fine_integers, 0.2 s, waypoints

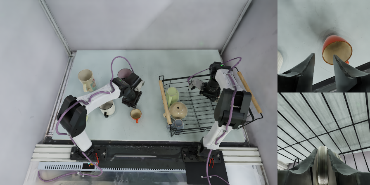R 309 -399 79, -2 -2 -100, 95 -32 -1, 15. L 251 69 92, 21 -22 -95, -44 -89 11, 31. Camera -174 -3 966, 51 4 -86, 2 -100 -3
30867,-39893,7895,25453,18277,-444,1496,25067,6868,9188,28726,-6538,3839,3073

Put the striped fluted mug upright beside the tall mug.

30643,-39392,14497,25401,18101,49,0,25154,6264,13475,27972,-4426,2829,3170
